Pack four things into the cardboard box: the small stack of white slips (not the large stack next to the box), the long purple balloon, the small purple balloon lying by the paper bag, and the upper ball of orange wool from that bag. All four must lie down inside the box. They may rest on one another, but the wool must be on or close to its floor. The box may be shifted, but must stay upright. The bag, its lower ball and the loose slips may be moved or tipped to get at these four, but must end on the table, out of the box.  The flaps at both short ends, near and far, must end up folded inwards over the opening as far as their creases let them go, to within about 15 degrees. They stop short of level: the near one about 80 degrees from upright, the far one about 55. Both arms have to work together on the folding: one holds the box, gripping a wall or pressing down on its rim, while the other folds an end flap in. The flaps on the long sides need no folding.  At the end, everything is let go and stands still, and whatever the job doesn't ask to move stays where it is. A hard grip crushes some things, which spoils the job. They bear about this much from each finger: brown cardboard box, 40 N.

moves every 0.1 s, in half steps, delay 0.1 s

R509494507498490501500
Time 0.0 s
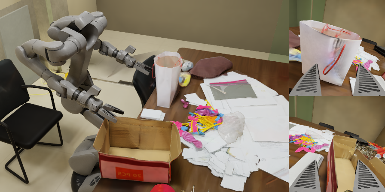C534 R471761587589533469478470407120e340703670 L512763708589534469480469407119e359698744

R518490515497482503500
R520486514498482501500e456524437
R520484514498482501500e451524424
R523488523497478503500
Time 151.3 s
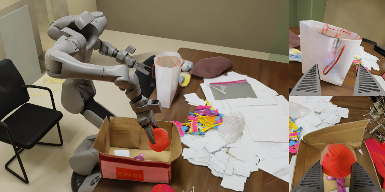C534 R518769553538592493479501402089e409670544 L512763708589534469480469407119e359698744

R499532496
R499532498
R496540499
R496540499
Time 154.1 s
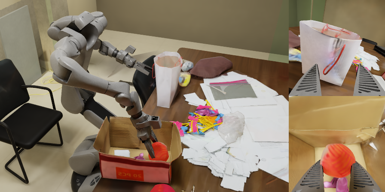C534 R518792553538592493479501402089e413676544 L512763708589534469480469407119e359698744

R497508497
R497508497
R497506497
R497504497
hold
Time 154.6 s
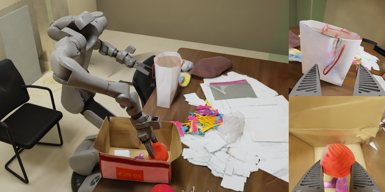C534 R518792552538592492479500402089e414676544 L512763708589534469480469407119e359698744

hold
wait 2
R500500500500500500522 L496498489500504500495
R500500500500500500522 L494498477499508498495
R500500500500500500520 L491498469499510498490e514492557
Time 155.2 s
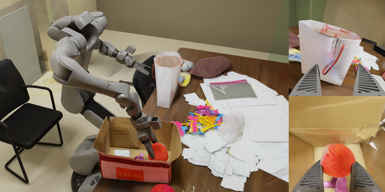C534 R518793552538592492480500402098e414676544 L512763707589534468479469407115e359698746

L488498468499510498492e520490572
L486498467499512498500
L488500472499510498500
L490500472499510498495e516498539
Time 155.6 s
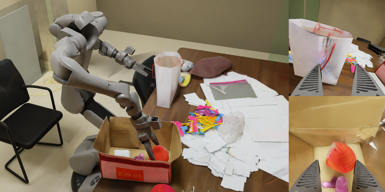C534 R518793552538592492480500402109e414676544 L510762701587532462472469409105e362697755

L491498469499510498495e518500543
L491498469499510498490
L490498472499510498490
L491496469501510497490
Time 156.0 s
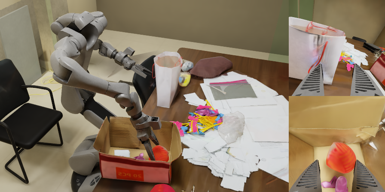C534 R518793552538592492480500402109e414676544 L508761695584531456465469412090e365697761

L490496467501510497495
L492496467499510498500
L493496469499510496500
R500490500 L493496469501512496495
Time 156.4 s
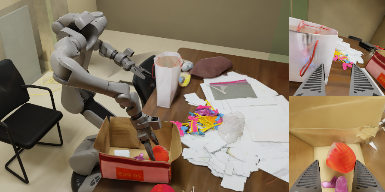C534 R518793552538592492480500402109e413676544 L506761690582530451460469414085e366698763

R500480500 L495494468501512497495
R500474500 L495496468501512497490
R499474503 L497492467501512497492
R499474503 L497494467503512497500
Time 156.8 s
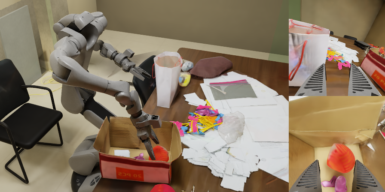C534 R518790552538592492480500402109e413675544 L505760684579528445453470417074e368701765

R499474503 L497492467503512497500
R499474503 L497494467501512497500
R499480504 L497494475501508497500e518514521
R501476504500500500495 L500494477501508497500e521516522
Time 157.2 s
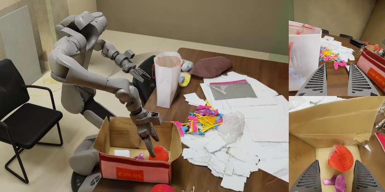C534 R518785552538592492480500402109e412674544 L505760678575528440446472420071e371705768

R501470504500502500495 L501492474501510497500
R506464504500502500492 L504492475503510497500
R508464505502500499495 L503490473503510497500
R510462503 L504490471503510497500
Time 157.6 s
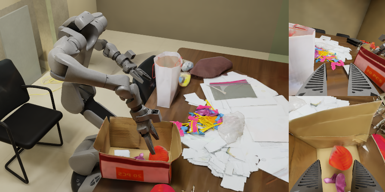C534 R518781552537592492479500402100e412672544 L505759674571528436441474423071e375709771

R508462504 L504490471503510497500
R508460504500502500500 L505490473503510497500
R509464501 L504492477501510497500
R511464502499502498495 L504490477501510497500e535526521
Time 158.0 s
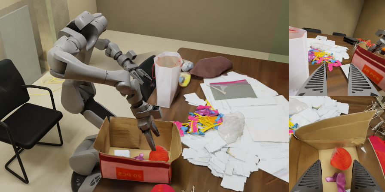C534 R519774552537593492478500402099e412670545 L506758668567529431435477427071e380715774

R512464504499502498495 L504490475503510497500e540526522
R515464507500502500490 L506492475505510496500
R515464507500502500490 L508492474503510497500
R516464503500502500490 L508490476503510497500
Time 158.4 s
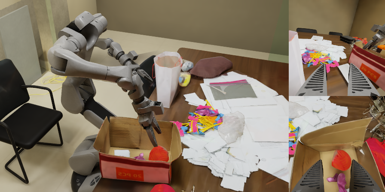C534 R521770553537593491477500403087e413667545 L506757664563530428431479431071e386720776

R514464503499502498490 L506488475503510497500
R514464503499502498490 L505488473503510497500
R513468508502502499492 L506490475503510497500e545526513
R519470506500502500490 L506490476503510497500e550526514
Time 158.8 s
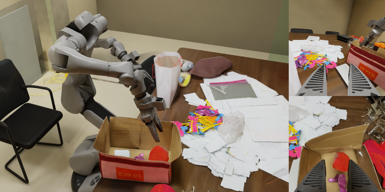C534 R523764553537592490475500403071e415664546 L507756660559530425426482435071e393727777

R524474506500502500490 L506492476503510497500
R524476508500502500490 L506490476503510497500
R522480509500504500490 L508490476503510497500
R522480509500502500490 L506490475505510496500
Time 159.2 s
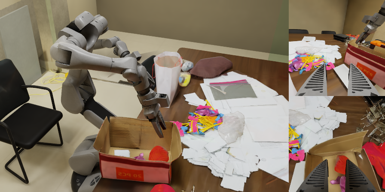C534 R527760554537592490473500404054e419661547 L508755655554531422422484440071e403732779

R527480509500502500490 L506490475505510496500e560524506
R525480510500502500490 L508488474502510495500e562522505
R519484510500502500493 L508492480502508495500
R520490510500502500490 L503496480504508499500
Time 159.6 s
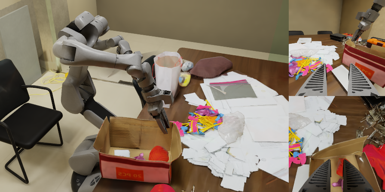C534 R532756555537592488471499404037e424659549 L510753651550532419418488445071e413738779

R527494511500502500490 L499496475504510499500
R532496512500502500490e532506507 L504492475505510496500
R530496513502502499490e531508508 L504492475506510498500
R523504511503502501491 L506492475504510499500e568510499
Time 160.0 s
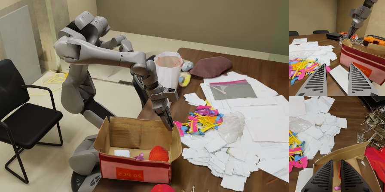C534 R538754556537592487470499405021e429658550 L509752646544534417414490450071e423742778

R526500514 L506492476503508497500e567502503
R529498515 L507496478505508496500
R524498515501500502500 L503496480505508496500
R523500515501502502495 L503494478505508496500
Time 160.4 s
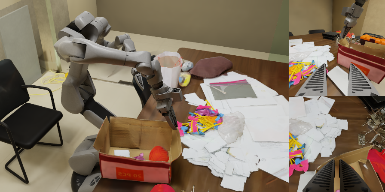C534 R543755557537592487469499405014e434658552 L509751641539536415411492455071e435744777

R524500515501502502495 L497494474506510498500e573496495
R524498513502502499495 L499492473506510498500e582490496
R524498513502500499495 L502496476509510495500
R524500513502500499495 L499496473508510497500
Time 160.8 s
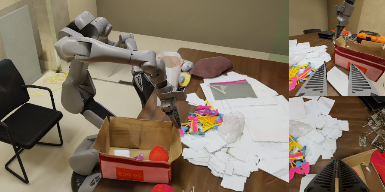C534 R547755559536592487468499405003e439658555 L508750636534539414408494462071e448744775

R523500515 L499492473506508498500
R521500516 L501490474505508496500e571482489
R514498514e517514507 L495490474505508496500e571474496
R504500511503500501505e509514501 L499494479507506495500
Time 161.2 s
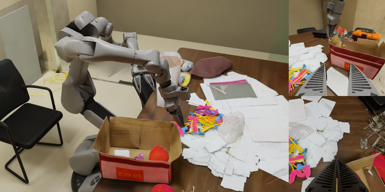C534 R552754560537592487467499405000e443659557 L506750630528542414405496468071e460744770

R496504501 L494496477508506497500
L491494476506506498500e560490472
R499498504 L490490474506506498500e563476481
R499498504 L496492478508506497500
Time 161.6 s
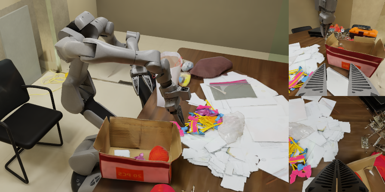C534 R552755560536592487467500406000e444661557 L502750624523547414404498473071e472742764

R499498503 L498492477505506496500
R499500504 L496492476505506496500e554470485
L486496479506506500500e559456492
L498492484506504498500
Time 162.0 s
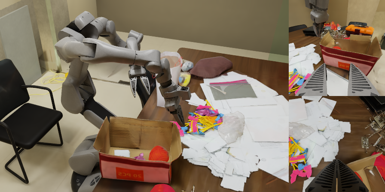C534 R552755561536592487467500405000e444661557 L499750620519550415402499478071e482739760

L493492481506504498500
L486494479506504498500e553452487
L489492476504502499500e554442491
L495492481505502496500
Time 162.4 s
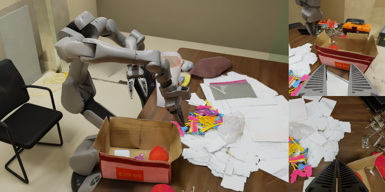C534 R552755561536592488467500405000e444661557 L494750616515554417402500482071e492731756

L493492481505504496500
L488490479504504499500e545452477
L484492478504504501500e546444479
L494490483506500498500
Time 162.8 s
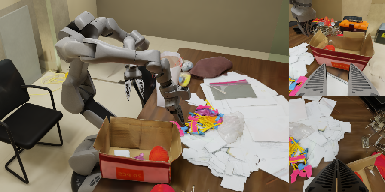C534 R552755561536592488467500405000e444661557 L490750612512557419401501485071e500723751

L491490482505502496500
L484490478504504499500e533456469
Re501510497 L479494478e534448471
Re501512496 L489490481504502499500
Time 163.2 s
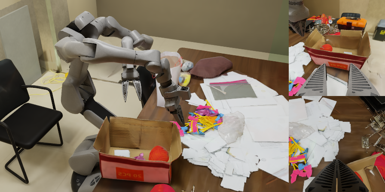C534 R552754561536592488467500405000e444661557 L486750609510561421401501488071e507716745

R494504494 L487492481506502498500
R498500494 L482492479504502499500
L479492478504504499500e528438466
L482492479504504499500e528428466
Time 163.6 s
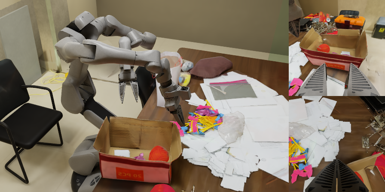C534 R552755561536592488467500406000e444662556 L481751606509564423401502490071e512708738

L486486478504502499500
L482490479504502501500
L484492478504502499500
L482494479504504499500e513440459
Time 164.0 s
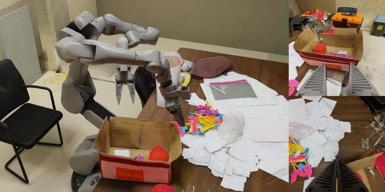C534 R552755561536592488467500405000e444662556 L477750602507567426400501492071e516697731

L482492479504504499500
L479490478504504501500
L477496478506504500500e503448456
L478498480506504500500e501438457
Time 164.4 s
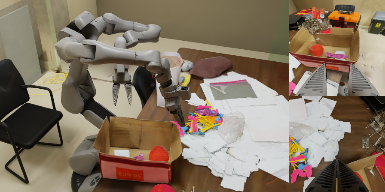C534 R552755561536592488467500406000e444662556 L472750599504570428400501495071e518689723

L479490478504502499500
L477494478504502499500
L476498481504504501500e494446460
L476500481506504500500e490432461
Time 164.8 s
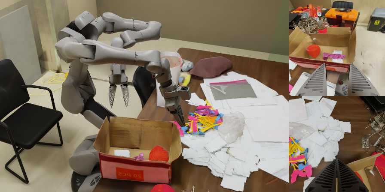C534 R552755561536592488467500406000e444662556 L467751595503572431400501497071e518680715

L481490477504504499500
L477494478504504499500
L474502482506504500500e482446462
L476502481506504500500e478434461
